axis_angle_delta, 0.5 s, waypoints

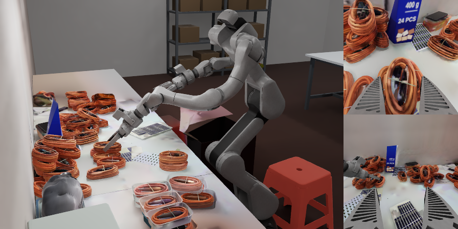R 335 -259 264, 93 0 -38, -1 -100 -1, 119. L 693 -25 75, 64 -26 -73, -38 -93 0, 99. Camera 965 1756 893, -31 -89 -34, -94 33 0

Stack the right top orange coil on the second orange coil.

right gripper: 11.9
left position: 0.7 -0.2 -0.6; rotation: 0.37 -0.93 -0.02 0.4; gripper: 5.0
